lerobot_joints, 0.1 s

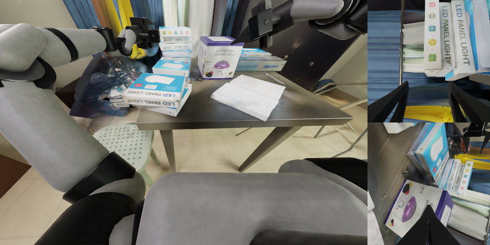R joints 31 114 91 -119 46 -11 -51, 493 -105 175, 57 65 -50, 34 37 86, 0. L joints 40 151 61 -76 45 -24 3, 718 212 182, 86 -50 1, 1 0 -100, 53. Torso joints 201. Base. Camera 63 61 233, 70 0 -72, 1 -100 0
{"right_j1.pos": 31.1, "right_j2.pos": 113.9, "right_j3.pos": 90.6, "right_j4.pos": -119.1, "right_j5.pos": 45.6, "right_j6.pos": -11.1, "right_j7.pos": -51.0, "right_grip.pos": 0, "left_j1.pos": 39.9, "left_j2.pos": 150.8, "left_j3.pos": 61.1, "left_j4.pos": -76.0, "left_j5.pos": 44.6, "left_j6.pos": -24.1, "left_j7.pos": 3.5, "left_grip.pos": 59, "t1.pos": 200.8, "forward.pos": 0.0, "left.pos": 0.0, "turn_left.pos": 0.0}

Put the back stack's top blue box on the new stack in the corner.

{"right_j1.pos": 31.1, "right_j2.pos": 113.9, "right_j3.pos": 90.6, "right_j4.pos": -119.1, "right_j5.pos": 45.6, "right_j6.pos": -11.1, "right_j7.pos": -51.0, "right_grip.pos": 0, "left_j1.pos": 40.1, "left_j2.pos": 151.2, "left_j3.pos": 61.1, "left_j4.pos": -75.4, "left_j5.pos": 45.2, "left_j6.pos": -24.2, "left_j7.pos": 3.2, "left_grip.pos": 59, "t1.pos": 200.8, "forward.pos": 0.0, "left.pos": 0.0, "turn_left.pos": 0.0}
